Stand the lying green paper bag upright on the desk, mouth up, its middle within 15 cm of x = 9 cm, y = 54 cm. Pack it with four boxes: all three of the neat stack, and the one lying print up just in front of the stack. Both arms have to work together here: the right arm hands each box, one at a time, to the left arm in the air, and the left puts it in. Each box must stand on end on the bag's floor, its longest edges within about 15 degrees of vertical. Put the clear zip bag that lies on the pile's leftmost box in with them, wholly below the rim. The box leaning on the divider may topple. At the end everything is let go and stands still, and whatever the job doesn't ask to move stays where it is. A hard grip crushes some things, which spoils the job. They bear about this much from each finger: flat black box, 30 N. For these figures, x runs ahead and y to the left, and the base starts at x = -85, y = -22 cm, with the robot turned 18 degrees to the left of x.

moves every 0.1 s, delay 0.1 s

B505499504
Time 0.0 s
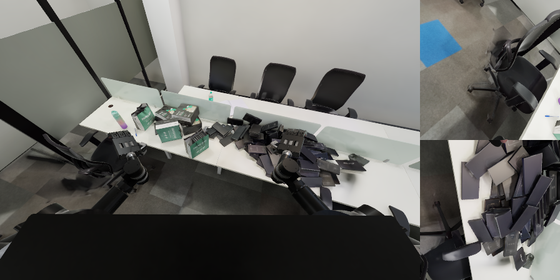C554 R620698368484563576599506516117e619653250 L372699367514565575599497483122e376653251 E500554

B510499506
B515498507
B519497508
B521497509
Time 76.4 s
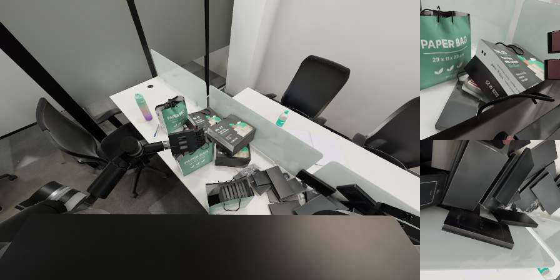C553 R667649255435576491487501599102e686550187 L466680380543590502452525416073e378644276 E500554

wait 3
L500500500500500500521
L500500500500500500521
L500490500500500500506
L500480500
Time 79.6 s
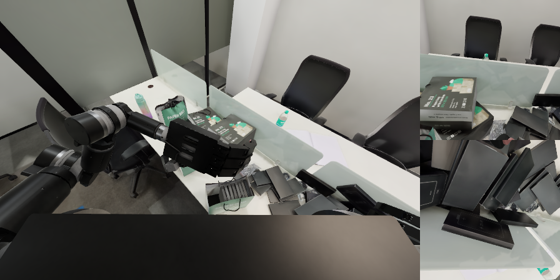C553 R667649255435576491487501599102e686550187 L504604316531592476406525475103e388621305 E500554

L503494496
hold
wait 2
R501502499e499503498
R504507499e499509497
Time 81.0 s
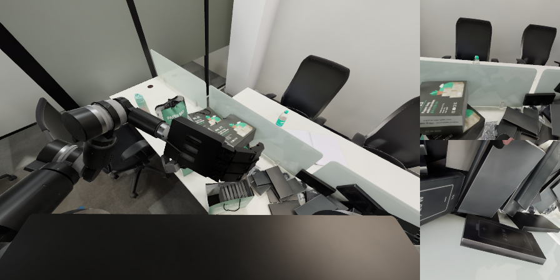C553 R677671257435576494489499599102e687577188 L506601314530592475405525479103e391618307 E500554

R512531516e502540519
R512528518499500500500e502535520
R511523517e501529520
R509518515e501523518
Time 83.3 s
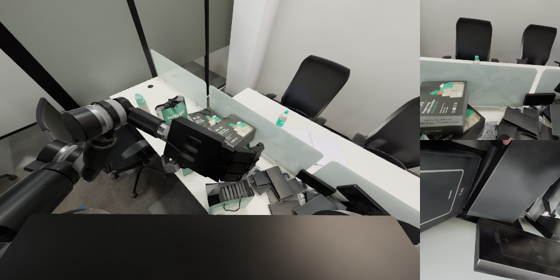C553 R684691267434575492489501599102e687602201 L506601314530592475405525479103e391618307 E500554

R499503500
R499503500
R500502500500500501500
R500502499
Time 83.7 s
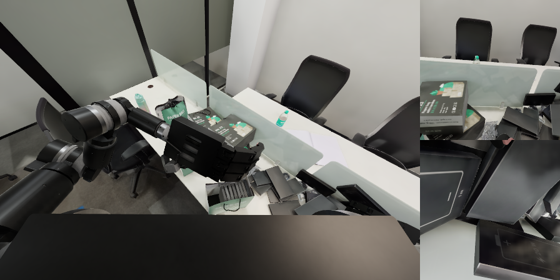C553 R684692266434575492488501599102e687603202 L506601314530592475405525479103e391618307 E500554

R499503500
R499503500
R500503500
R500502500
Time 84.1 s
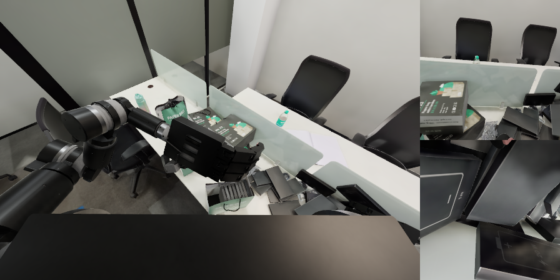C553 R683693266434574492488501599102e687604203 L506601314530592475405525479103e391618307 E500554

R499502500
R499503500
R499503500
R499502500
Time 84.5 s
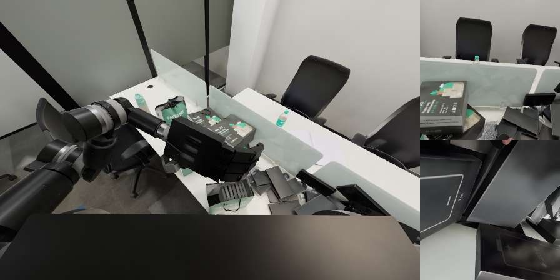C553 R683694266434574492488501599102e686605203 L506601314530592475405525479103e391618307 E500554

R500502500
hold
hold
hold
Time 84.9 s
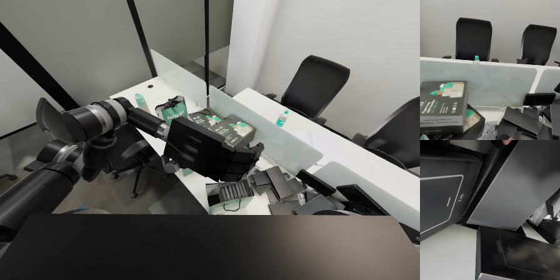C553 R683694266434574492489501599102e686606203 L506601314530592475405525479103e391618307 E500554

hold
R500500500500500501466
R500499500500500501466
hold
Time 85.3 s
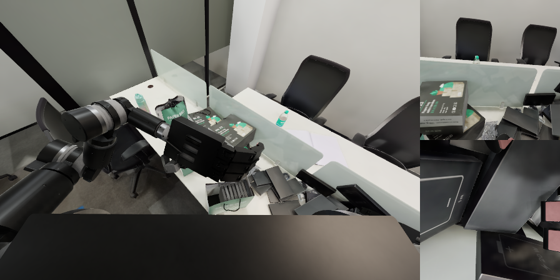C553 R683694266433574492488500599069e686606204 L506601314530592475405525479103e391618307 E500554

hold
hold
hold
hold
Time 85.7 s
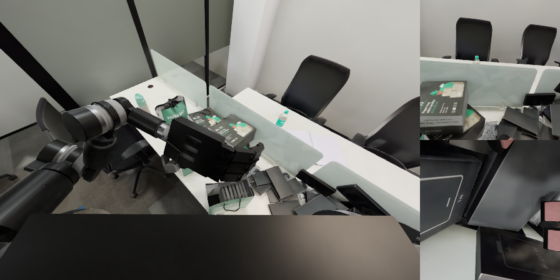C553 R683694266433574492488500599069e686604203 L506601314530592475405525479103e391618307 E500554

R495479496
R490459492
R480457494497499501500
R472461502495498502500
R466465508494497503500
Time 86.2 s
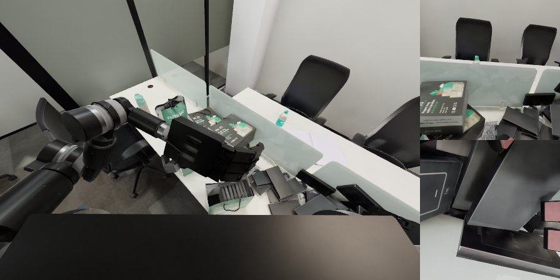C553 R677679266432573491489502599069e690587196 L506601314530592475405525479103e391618307 E500554

R463469511493497504500
R462470512493497504500
R462470513493497504500
R461470513493496504500
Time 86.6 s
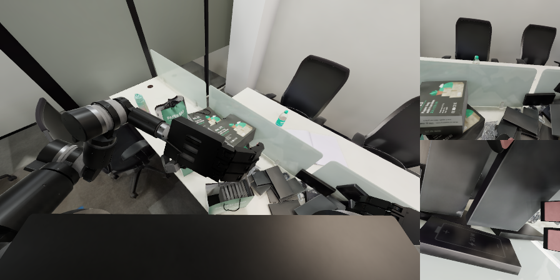C553 R661665272429568481485511598069e695568198 L506601314530592475405525479103e391618307 E500554

R461470512493496504500
R462470513493497505500
R463471513493497504500
R463470513494497504500
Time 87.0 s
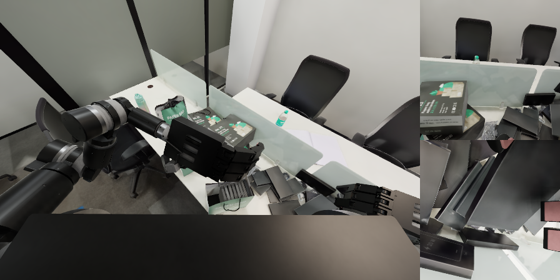C553 R645652277426561471479520596069e698554207 L506601314530592475405525479103e391618307 E500554

R463470514495497504500
R479483508497498502500
R495496502
hold
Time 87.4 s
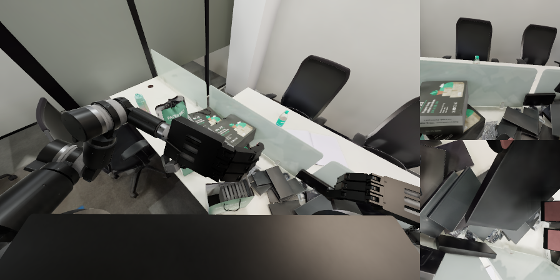C553 R633643281425556465475525594069e697550208 L506601314530592475405525479103e391618307 E500554

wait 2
R500500501e500500501
R500501507498500500500e504500509
R498502514496498501500e508501523
R495503521495497502500e512503536
R491504528493496503500e512504546
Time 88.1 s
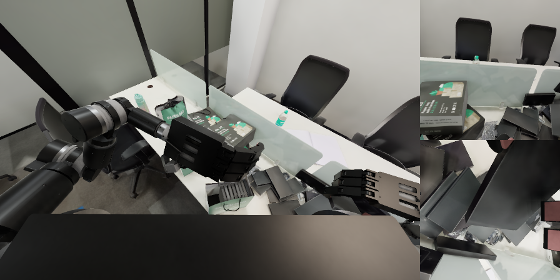C553 R633643286425553462474529592069e699550215 L506601314530592475405525479103e391618307 E500554

R485505533491495503500e512506556
R478505539491494504500e508508565
R468504542490494505500e504511571
R458505542488494506500e497515575
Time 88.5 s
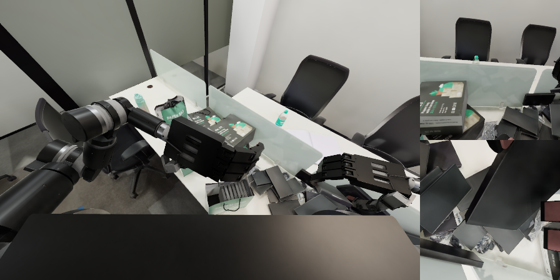C553 R625645300425543450466540585069e702553240 L506601314530592475406525479103e391618307 E500554

R448502544489494506500e490517579
R437501541488494507500e482520579
R427498537487493509500e473524578
R420495531487493510500e466526573
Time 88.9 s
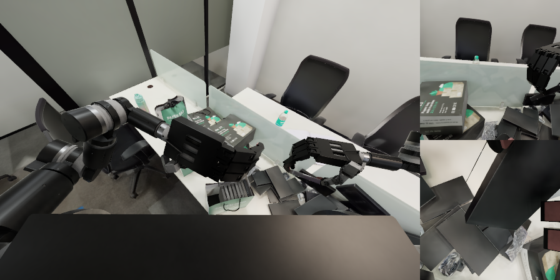C553 R601646318426525437455551573069e696561272 L506601314530592475406525479103e391618307 E500554

R416492524486494509500e460527567
R414489517486494509500e455526559
R415487510486494510500e452526552
R418485503487494509500e452525544
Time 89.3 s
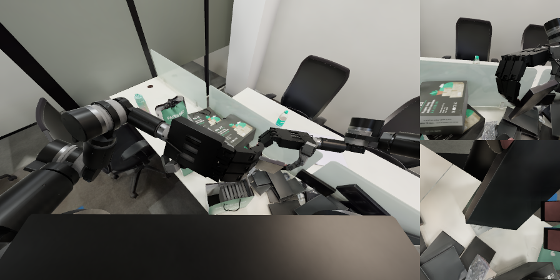C553 R565642327430500428442558557069e679572298 L506601314530592475406525479103e391618307 E500554

R426483499488495508500e454521535
R436483496489496508500e459518527
R448486494491496506500e465515520
R462489494493497504500e474510513
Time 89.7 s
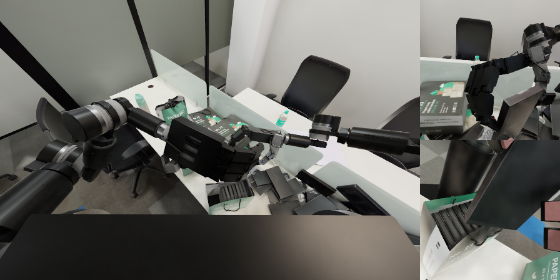C553 R536635326436479426432560542069e661580312 L506601314530592475406525479103e391618307 E500554

R479493497496499502500e486506507
R492497499e495502502
R498499499
hold
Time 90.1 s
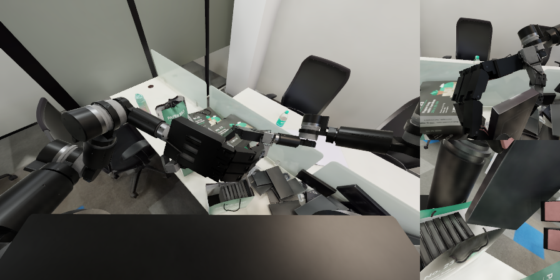C553 R528632324438474426430560538069e655582315 L506601314530592475406525479103e391618307 E500554

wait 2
L504503504e502501499
L513509515499500500500e508501499
L521518525e513500499
L524524529498499500500e515500499
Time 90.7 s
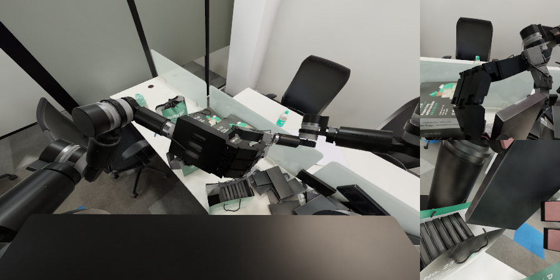C553 R528632324438474426429560538069e655582315 L510604318530592475406525479103e393618307 E500554

L522525526e514500499
L514518517e510500499
L506508506e505500500
L501502501
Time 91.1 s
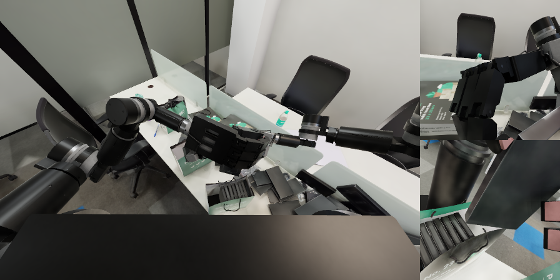C553 R528632324438474426429560538069e655582315 L517612328530592474406525477103e398618307 E500554

hold
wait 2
L500500500500500500470
L500499500500500500470
hold
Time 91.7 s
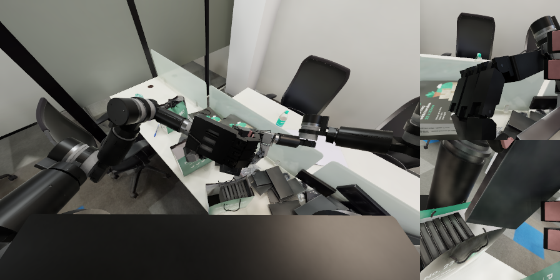C553 R528632324438474426430560538069e655582315 L517612328530592474406525477073e398618307 E500554

hold
hold
hold
R500500500500500500535
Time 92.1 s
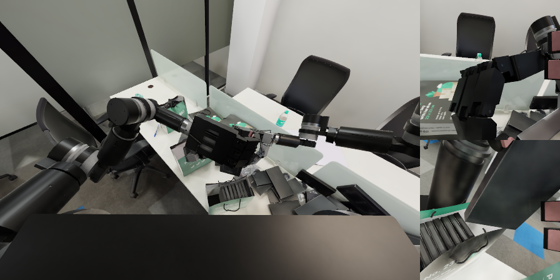C553 R528632324438474426429560538069e655582315 L517612328530592474406525477073e398618307 E500554

R500500500500500500535
R510488514500500500511
R519476528
R512485520
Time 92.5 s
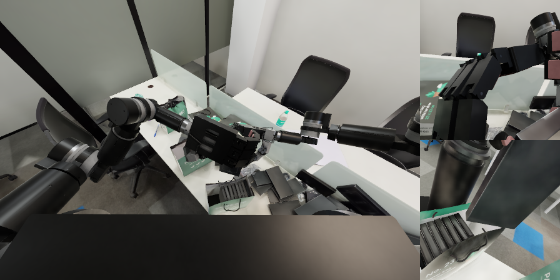C553 R531629328438473426429560537102e655580315 L517612328530592474406525477073e398618307 E500554

R503497506
hold
hold
R504502501501500500500e502500499
R516507504504501498500e509497495
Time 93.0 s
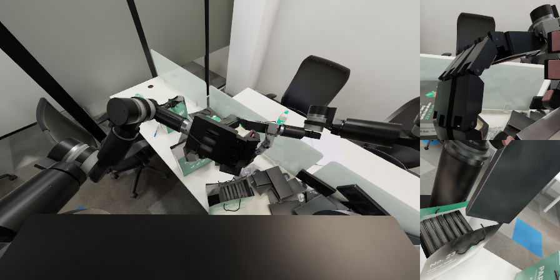C553 R533627331438474426429560538102e657576315 L517612328530592474406525477073e398618307 E500554

R533514508508503496500e519493489
R550519511511504494500e528489483
R566523512513505492500e535486476
R580525510515506491500e541483469
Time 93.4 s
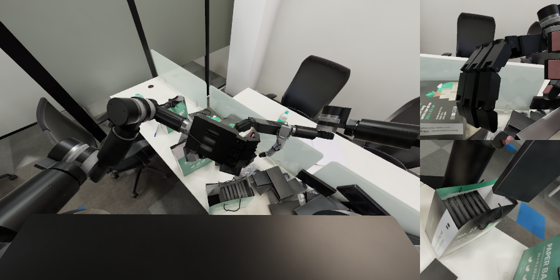C553 R550633335434489426435558549102e666573310 L517612328530592474406525477073e398618307 E500554

R591526506517506490500e544481461
R601525499518506488500e546479452
R608522490518507487500e545477443
R612519480518507487500e542477435
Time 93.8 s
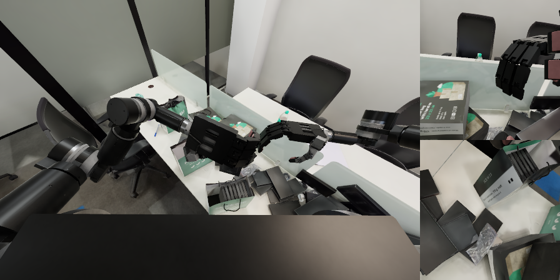C553 R590644337429519433449551569102e684565292 L517612328530592474406525477073e398618307 E500554

R610515469517507487500e537479428
R605512457516507488500e531480421
R597509445516506488500e523483417
R585506436515506489500e514485415
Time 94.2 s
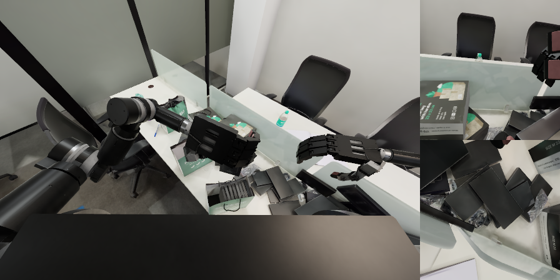C553 R636651323430549448464538585102e699556262 L517612328530592474406525477073e398618307 E500554

R571504430513507491500e505488414
R556503425512507492500e497492416
R543503423511506493500e490493419
R526501429512506495500e484500425
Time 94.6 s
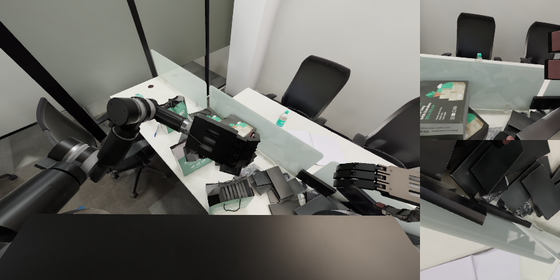C553 R664653293434567466475523594102e702551227 L517612328530592474406525478073e398618307 E500554

R514501433511506496500e478501431
R504501438509506498500e476502439
R496500448508505498500e475504449
R492500457507504499500e476504458
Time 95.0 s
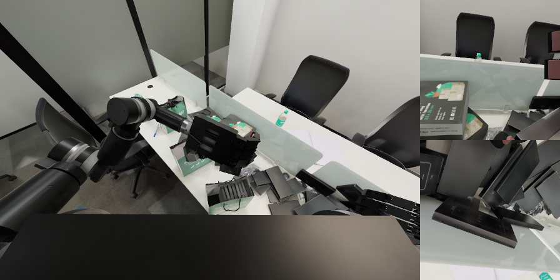C553 R670653266436575483483508598102e694552199 L517612328530592474406525477073e398618307 E500554

R491500467506504500500e480504468
R492500477505503500500e484503477
R494500487503501500500e490502487
R498500496e496500495
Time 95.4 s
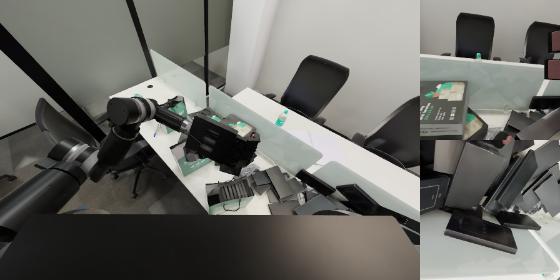C553 R667653253436576492488500599102e687553186 L517612328530592474406525477073e398618307 E500554

hold
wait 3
L498501506500497500500e498503498
L490505524499490499500e494510492
L477509545497481498500e487519485
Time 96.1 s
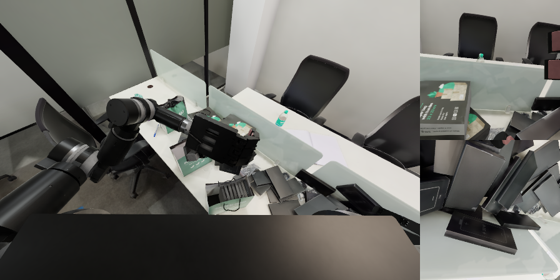C553 R666653252436576493488499599102e686553185 L516613331532592475407525473073e397620306 E500554

L463514561496473497500e482526478
L448517569497469497500e479529472
L434520570497467498500e478529469
L426521563497468498500e478526469
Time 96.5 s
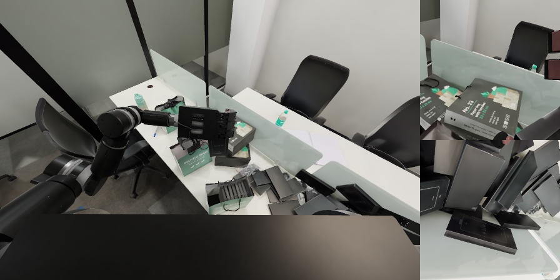C553 R666653253436576493488499599102e686553185 L497618357543589487427526437073e390630296 E500554

L427519551498472498500e480522470
L438515536499478499500e484517475
L461509520500487499500e490510484
L485504507500495500500e496504493
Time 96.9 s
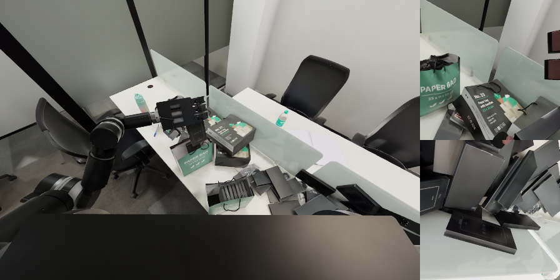C553 R666653253436576493488499599102e686553185 L470625376548588502455526414073e383638286 E500554

L497501501
hold
hold
hold
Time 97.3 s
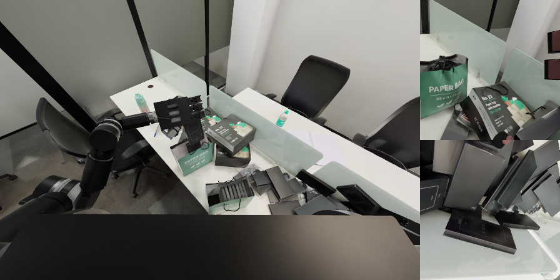C553 R666653253436576493488499599102e686553185 L467625377548588503458526413073e383639284 E500554

L501508500e499502496
L502527501500501500500e497507489
L501547501e496512481
L499558500e496513477
L498555499e496511479
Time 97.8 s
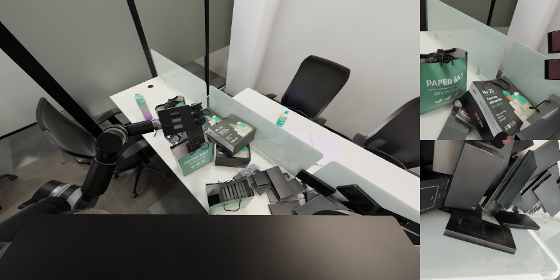C553 R666653253436576493488499599102e686553185 L468639378548588504457527414073e382642279 E500554

L498538498e497507486
L499516498e499503494
L499504499
hold
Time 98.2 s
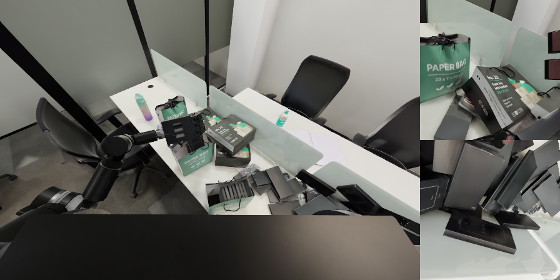C553 R666653253436576493488499599102e686553185 L467651377548588503457526414073e381645274 E500554

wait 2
L500505501e500500499
L500519503e502502497
L499534505500501500500e504503494
L498544504e505504493
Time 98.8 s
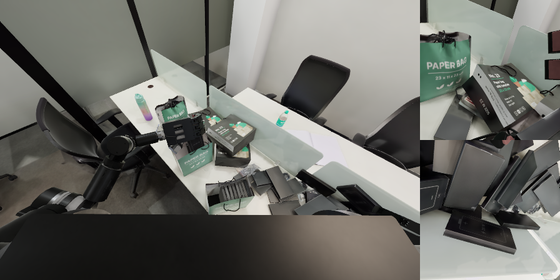C553 R666653253436576493488499599102e686553185 L467657378547588503456527414073e381645273 E500554

L497545502e505504493
L497539500e504503494
L498525500e503502496
L500510500e501501498
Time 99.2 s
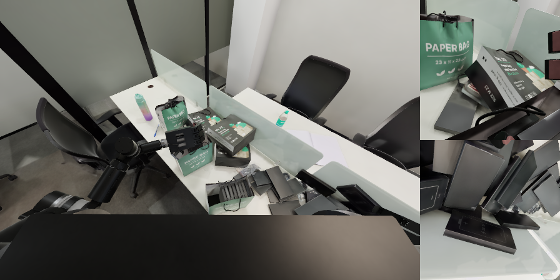C553 R666653253436576493488499599102e686553185 L466674379548588503456526414073e383647270 E500554

hold
hold
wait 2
L500501500
L500502500
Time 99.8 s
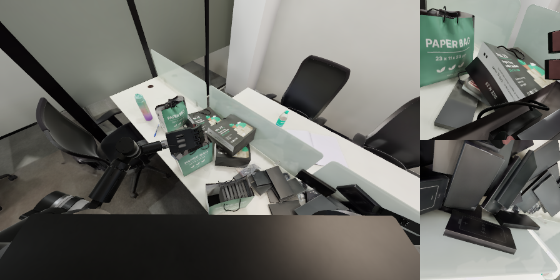C553 R666653253436576493488499599102e686553185 L466675379548588502456526414073e383647270 E500554

L500502500
L500502500
L500503500
L500503500
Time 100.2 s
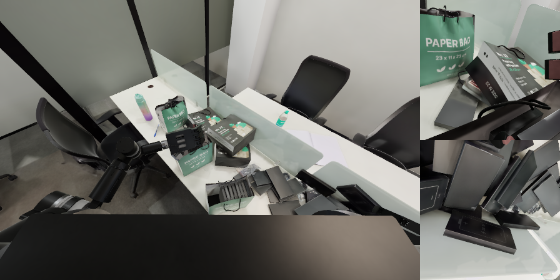C553 R666653253436576493488499599102e686553185 L466676380548588502456526414073e384647270 E500554

L500502500
L500502500
L500503500
L500503500
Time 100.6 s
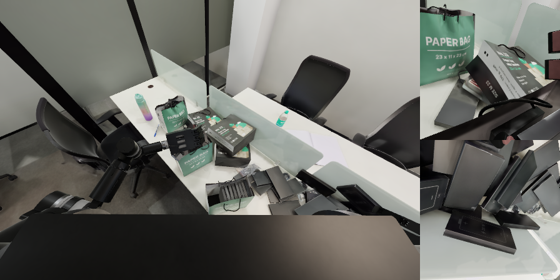C553 R666653253436576493488499599102e686553185 L466677380548588502456526414073e384647270 E500554

L500503500
L499503500
L499502500
L500502500
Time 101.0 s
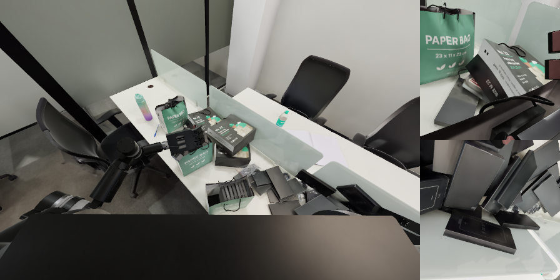C553 R666653253436576493488499599102e686553185 L466678380548588502456526414073e384647270 E500554

L500503500
L500503500
hold
hold
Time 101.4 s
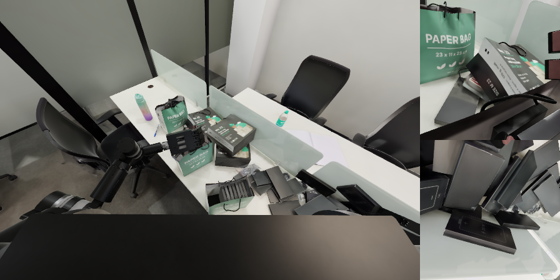C553 R666653253436576493488499599102e686553185 L465679380548588502456526414073e384647270 E500554

hold
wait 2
L500500500500499500521
L500500500500499500521
L500490500500500500506
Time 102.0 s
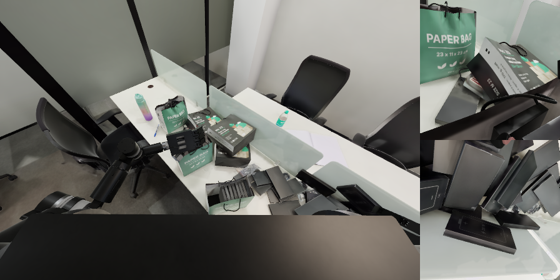C553 R666653253436576493488499599102e686553185 L465679380548588503457526414090e384647270 E500554

L500480500
L499464501
L499451501
L499469502
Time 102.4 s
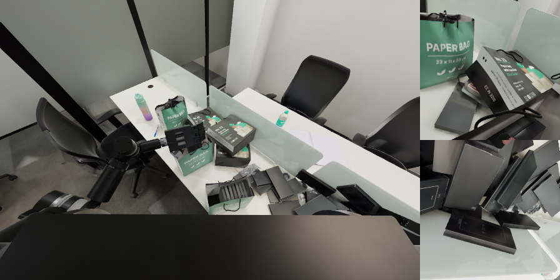C553 R666653253436576493488499599102e686553185 L466668379548588501457525414092e383646271 E500554

L500491502
hold
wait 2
L509486485500505500510
L517473470499511500510
